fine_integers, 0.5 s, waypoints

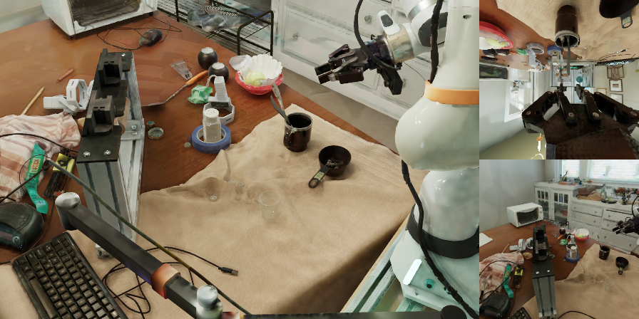R 429 -274 230, 67 65 -36, -70 72 1, 36. Camera -118 763 948, 46 -60 -65, -79 -61 0
42944,-27396,23003,-7391,18305,5191,3562

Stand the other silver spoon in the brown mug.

done
